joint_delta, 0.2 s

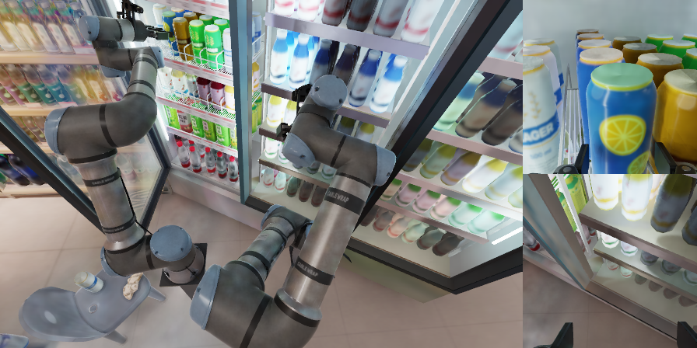R joints 59 -145 114 -83 -74 -28, 263 -170 1104, 48 3 -88, 1 -100 -3, 88. L joints 100 -61 64 -154 -136 20, 805 330 1212, 73 -60 -33, -63 -77 0, 61. Camera -332 0 1666, 62 -6 -78, -5 -100 3

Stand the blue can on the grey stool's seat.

L490513480503508492501
